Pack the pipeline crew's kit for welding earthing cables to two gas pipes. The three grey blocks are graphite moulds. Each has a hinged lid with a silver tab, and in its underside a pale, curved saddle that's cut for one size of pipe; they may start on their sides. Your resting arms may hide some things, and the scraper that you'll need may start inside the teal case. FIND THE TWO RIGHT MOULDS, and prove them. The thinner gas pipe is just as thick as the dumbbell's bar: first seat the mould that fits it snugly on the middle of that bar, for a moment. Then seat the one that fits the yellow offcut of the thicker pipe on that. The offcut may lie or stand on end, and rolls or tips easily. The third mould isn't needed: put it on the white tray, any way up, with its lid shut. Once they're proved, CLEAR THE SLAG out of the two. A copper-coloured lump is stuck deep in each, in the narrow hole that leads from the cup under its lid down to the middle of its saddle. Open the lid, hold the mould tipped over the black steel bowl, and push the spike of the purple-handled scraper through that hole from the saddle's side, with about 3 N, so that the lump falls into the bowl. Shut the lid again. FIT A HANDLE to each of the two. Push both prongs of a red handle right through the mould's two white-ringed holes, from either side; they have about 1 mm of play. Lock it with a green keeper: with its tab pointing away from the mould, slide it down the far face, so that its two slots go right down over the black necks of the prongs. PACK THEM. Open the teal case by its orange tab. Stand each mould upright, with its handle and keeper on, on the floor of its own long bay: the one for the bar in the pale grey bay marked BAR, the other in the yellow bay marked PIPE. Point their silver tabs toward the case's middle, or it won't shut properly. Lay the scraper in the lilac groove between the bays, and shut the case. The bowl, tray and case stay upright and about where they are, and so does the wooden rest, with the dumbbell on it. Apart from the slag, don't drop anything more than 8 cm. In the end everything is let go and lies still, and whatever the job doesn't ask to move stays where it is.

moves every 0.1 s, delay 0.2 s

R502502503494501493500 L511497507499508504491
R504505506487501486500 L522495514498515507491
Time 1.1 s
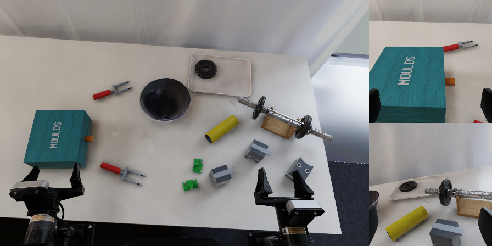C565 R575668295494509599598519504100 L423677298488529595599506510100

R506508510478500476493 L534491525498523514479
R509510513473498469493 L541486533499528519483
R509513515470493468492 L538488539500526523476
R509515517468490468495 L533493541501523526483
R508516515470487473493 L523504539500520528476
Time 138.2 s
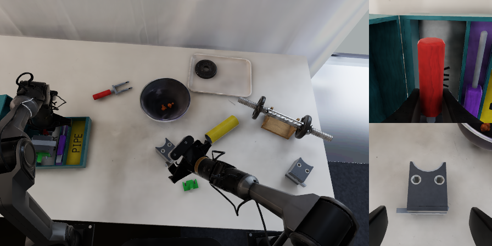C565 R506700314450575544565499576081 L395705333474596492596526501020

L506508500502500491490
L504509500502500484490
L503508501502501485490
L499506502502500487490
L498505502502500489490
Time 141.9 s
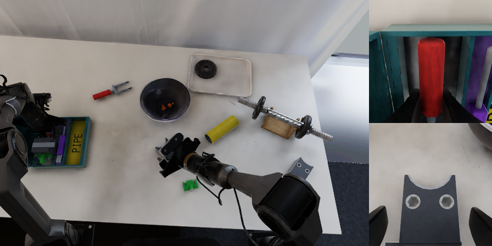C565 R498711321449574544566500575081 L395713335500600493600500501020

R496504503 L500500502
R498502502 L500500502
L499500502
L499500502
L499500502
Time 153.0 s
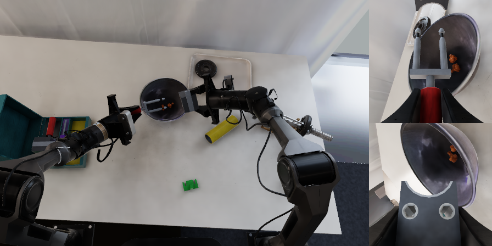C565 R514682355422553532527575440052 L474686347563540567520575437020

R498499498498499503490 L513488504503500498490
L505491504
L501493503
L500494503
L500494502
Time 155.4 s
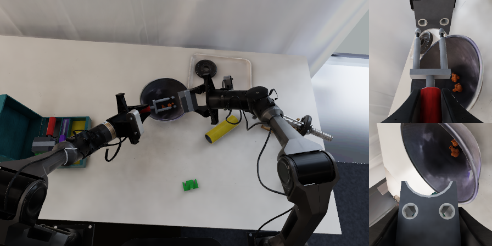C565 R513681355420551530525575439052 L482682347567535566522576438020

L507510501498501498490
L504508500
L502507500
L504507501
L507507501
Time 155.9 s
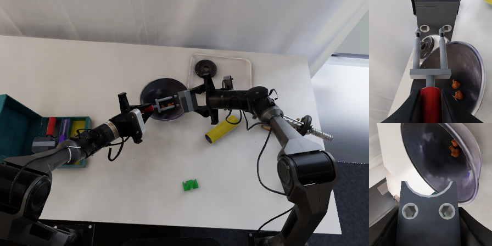C565 R513681355420551530525575439052 L484682347568532566524575438020

L508507501
L508507502
L508508502
L508508502
R498501498 L508508502
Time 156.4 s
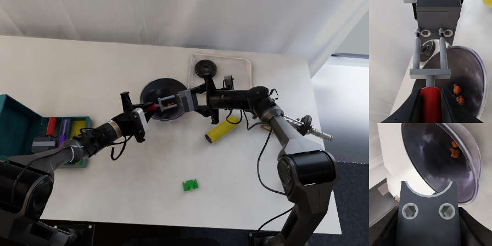C565 R514681355420551531525575439052 L487681348569531566525575438020

R497500498 L510509502
R496500497 L510508501
R495500496 L511508501
R494499494 L513507501
R494499494 L514507501
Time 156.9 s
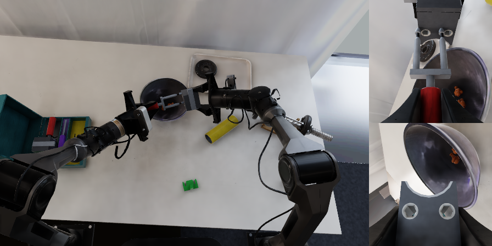C565 R516681357421552533524576439052 L488682349567532566526574438020

R493498493500497501490 L515506500
R492498492499497501490 L516505500
R491498491499496501490 L517504500
R490498490499496501490 L518504500500503500490
R489498488498495502490 L520504499500503500490
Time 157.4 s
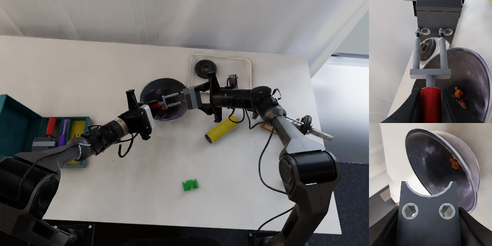C565 R517682358422552535523576439052 L490682351566533567526574438020

R487498487498495502490 L520503499500504500490
R486497486498494502490 L521502498500504500490
R484497485498494502490 L500500500500500500490
R483497484498493502490 L500500500
R483497484498493502490
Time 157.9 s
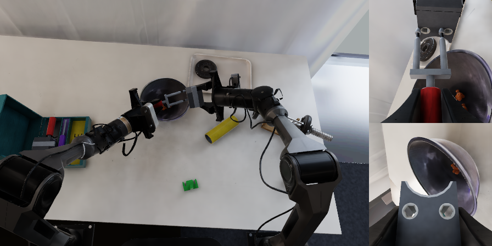C565 R519682359423552537523576439052 L492683352565534568527574438020

R486497486498494502490 L505499498
R487498486498494502490 L506499498
R487498487498494502490 L500501494
R487498488498495502490 L495502489501504500490
R490498490499496501490 L492502486501505499490
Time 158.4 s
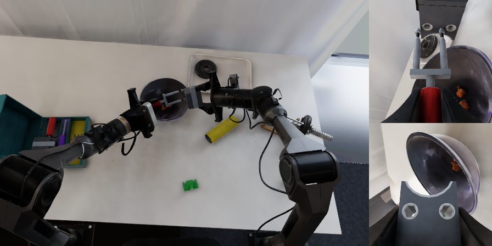C565 R518682358423552536523576439052 L490683353564534569528573438020

R495499494 L492501484501507499490
L498501487501506499490
R503500502 L498502487500505499490
R506500505 L497503487500505499490
R507501506501503499490 L496504487500505500490
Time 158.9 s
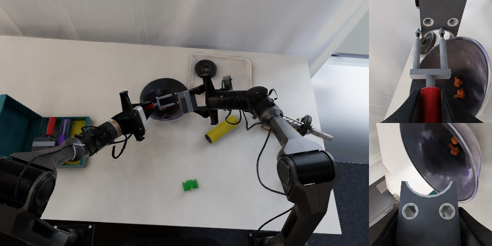C565 R512681354419551529526575440052 L485684350566534568526574438020

R508501508501504499490 L497504489500504500490
R509501508501504499490 L498504490
R508501508501504499490 L498505491
R506501507501503499490 L501504494
R506501506 L504504496
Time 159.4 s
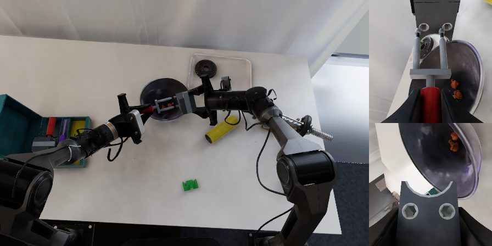C565 R512681353419551528526575440052 L484683347569531565524575438020

R505500504 L506503498
R503500503 L506503499
R502500501 L503504500
L501504500
L499505500
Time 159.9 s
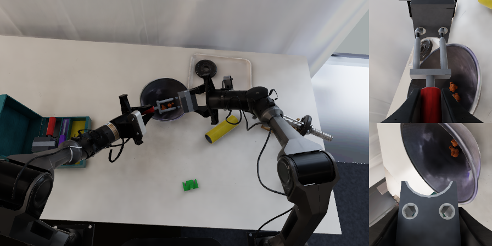C565 R513681354420551530525575439052 L485683347570531565524574438020

L500505500
L500505500
L499505500
L499504499
L500504499
L500503499
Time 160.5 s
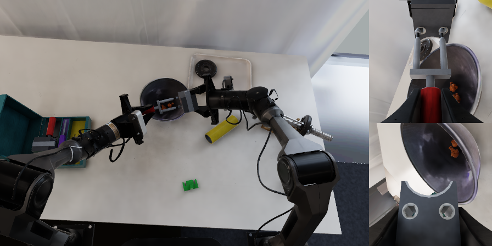C565 R513681354420551530525575439052 L485683347569532565524574438020

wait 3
L501503501499501499490
L502505503
L502504503
L502501502
L505499502
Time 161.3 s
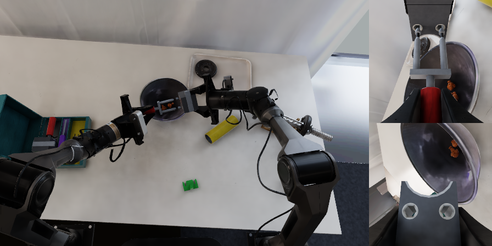C565 R513681354420551530525576440052 L486685347569533564523574437020

L508498503
L508498503
L508498503
L508499503
L508500503
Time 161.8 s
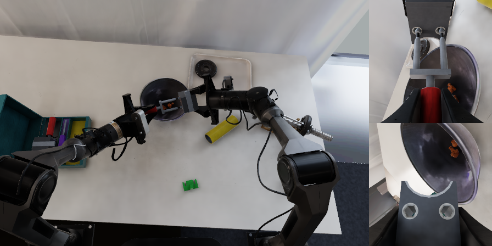C565 R513681354420551530525576440052 L487685348570533564524574437020

L509500503
L509500503
L508501503
L508501503
L508501503
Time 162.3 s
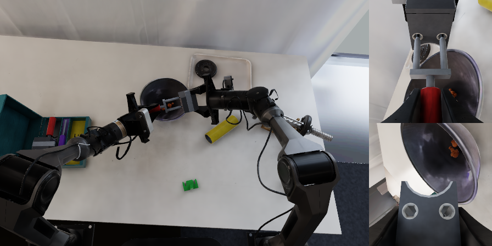C565 R513681354420551530525576440052 L490684349570532564524573437020

L507501503
L508500503
L508500503
L508501503
L508501503
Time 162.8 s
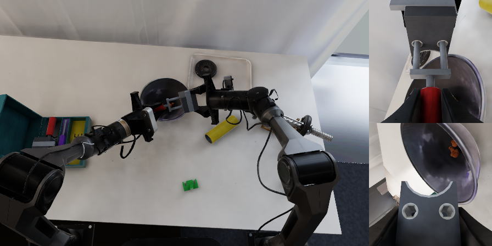C565 R513681354420551530525575440052 L493684350570532564524574437020

L508501503
L507501503
L507501503
L508501503
L508501503
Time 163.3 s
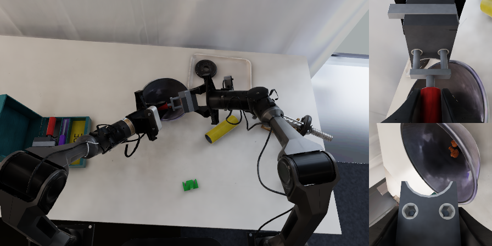C565 R513681354420551531525575440052 L496684350570532564524574437020

L508501503
L509501503
L508501502
L508501502
L509501503
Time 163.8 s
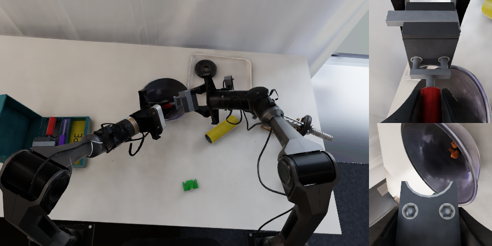C565 R514681355420551531525576440052 L499684351570532564524574437020

L508501503
L508501503
L508502503
L508501503
L506502502
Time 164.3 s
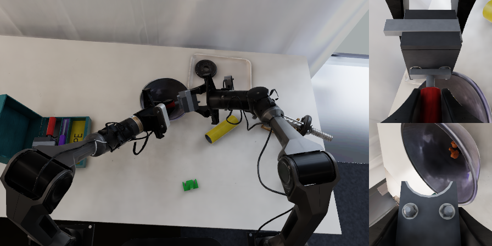C565 R514681355420551531525576439052 L502683352570532564524574437020

L504502501
R498500499 L503502500
R497500499 L503502500
R497500499 L503502500
R498500499 L502502500
R497500498 L502501500
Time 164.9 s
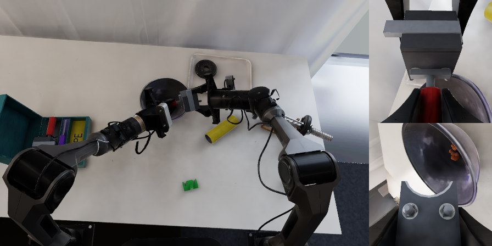C565 R515681355420552532525576439052 L503683353569532564524574437020

R497500498 L502501499
R497499498
R497499498
R498499498
R498499498500499500529
R498499498500499500529
R499499499500500500523
R506502505 L498494502
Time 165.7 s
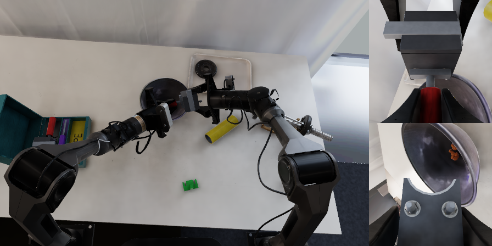C565 R513681354420551530525576440066 L504685353569534564523573436020

R509503508500504499500 L497492503502499498490
R508503507500504499500 L498492503
R508503507500504499500 L499493502
R518496503500503499500 L499493501
R527489498 L499494501
R532480485504497496494 L499495501
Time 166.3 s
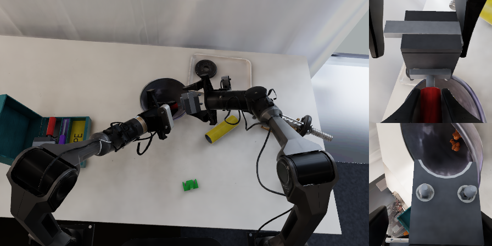C565 R512680353419550529525576440080 L504686352570534563523573435020

R533475472507492493494 L499498501
R514478459514483486482
R496484451520476481485 L498502500
R487491448524471478479 L498502500
R484495446525469477485 L499502500
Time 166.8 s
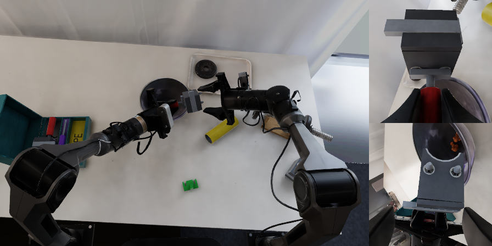C565 R523669347421553531535580451064 L505684352570532563523574437020

R488500449526469476487 L499502500
R492504452526469476493
R496511456525469476500
R499516460524469475500
R502522464523468475500
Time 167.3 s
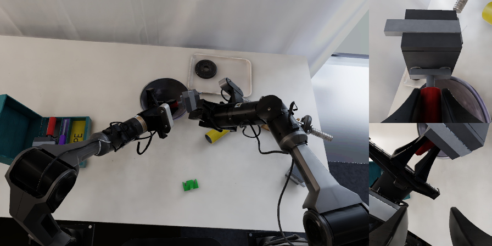C565 R517665327429568521569572501040 L504684352570533564524574437020

R503526466522467475500
R505531469521466475500
R507534472520465475500
R509536475518464475500
R509537477517464475500
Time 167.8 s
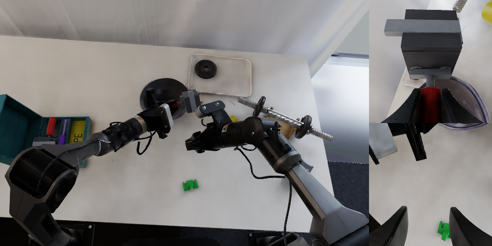C565 R517672312446583515575540552040 L504684352570533564524573436020

R510536479517463476500
R510534480516462476500
R511532482516462477500
R511529484516461478500
R511527486515461479500
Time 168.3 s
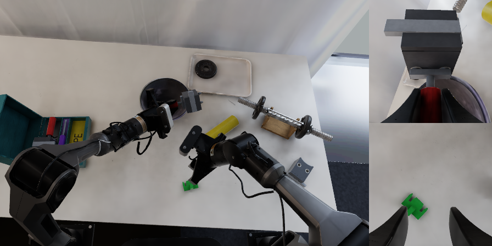C565 R520685303467594511546505589040 L504684352570533564524573436020

R510525487515460479500
R509523488514459479500
R508522489514459480500
R507520490513459480500
R506520490513459480500
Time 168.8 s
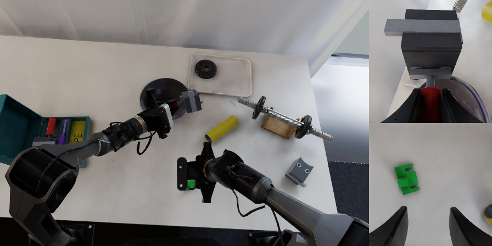C565 R523693298486597517491481598040 L504684352570533564524573436020

R505518491513458481500
R505518491513458481500
R503517492512458481500
R502515492512458481500
R500514491512457481500
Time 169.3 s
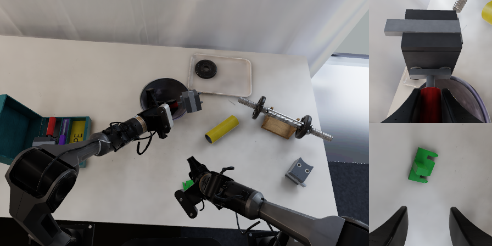C565 R524698294496596529437475573040 L504684352570533564524573436020

R499514490512457481500
R498514490512457481500
R498513490512457482500
R497512489511458482500
R497512489511459483500
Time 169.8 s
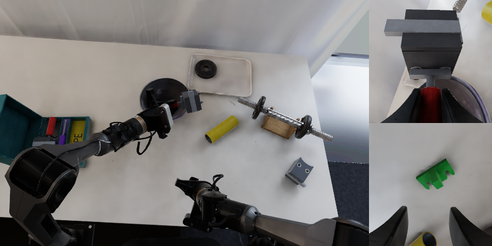C565 R522701290496591541404486523040 L504684352570533564524573436020

R497510491509467486500
R499509493507475488500
R500507496505485492500
R502506498503491494500
R503506499502495495500
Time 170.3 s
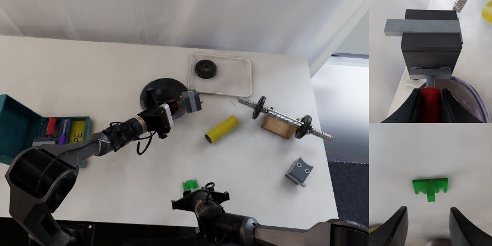C565 R519703286491587548402500480040 L504684352570533564524573436020

R503506499501496496500
R503506499501496496500
R504506499501496496500
R503505499501497497500
R502503500
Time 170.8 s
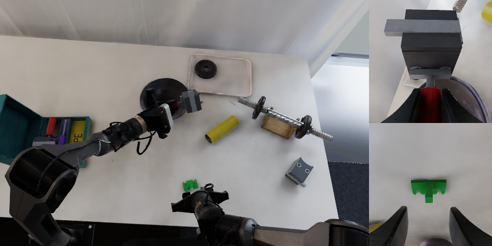C565 R519703286490587549403503475040 L504684352570533564524573436020

hold
hold
hold
R497509505
R494516510
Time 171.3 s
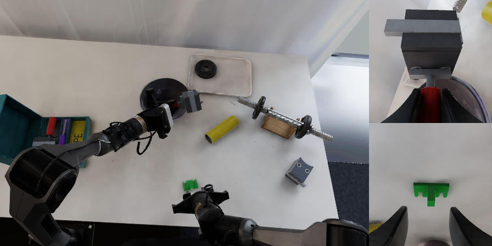C565 R519704286491587549404505472040 L504684352570533564524573436020

R494516510500501501500
R495514510
R498512510
R499511509
R500508507
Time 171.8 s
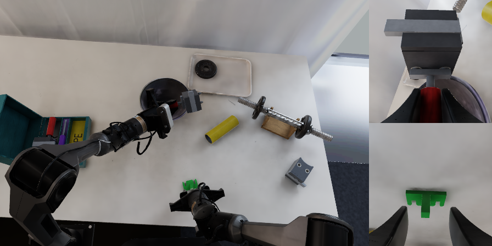C565 R517710288490587549405506471040 L504684352570533564524573436020

R500506507
R500506507
R500507507
R500507507
R500506506
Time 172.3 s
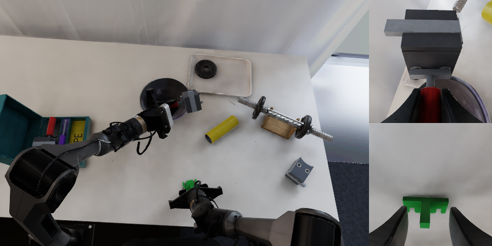C565 R516713290490587549405506471040 L504684352570533564524573436020

R500504505
R501501504
R501500503
R501499503
R501499503501502501460
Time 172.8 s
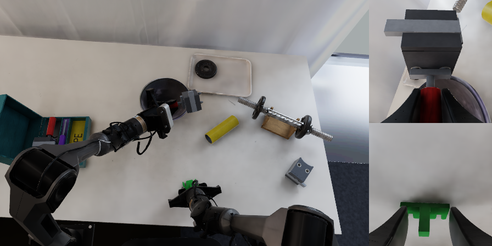C565 R516716291490587549405505470040 L504684352570533564524573436020

R501499503501502501460
R502500502500502501476
R502500501500501500491
R502500501500501500491
R501500500500500500491
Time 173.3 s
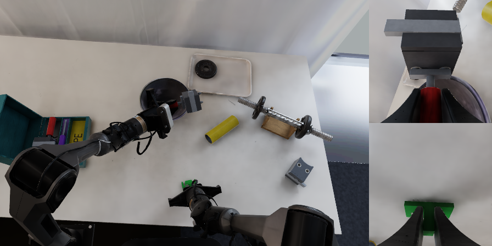C565 R516716292490586549404505472010 L504684352570533564524573436020

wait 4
R501488500
R500476501
R496466504497506510491
R489460509493513519491
R484466513490518528491 L497488500503501498490
R479474513489519533491 L494476500506502497490
